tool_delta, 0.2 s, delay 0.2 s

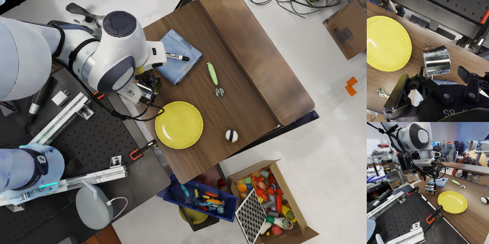R -140 792 251, -2 100 -6, -84 1 55, 80. Camera 906, 0 99 14, 100 0 0

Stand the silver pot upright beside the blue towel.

R498480494480515535492
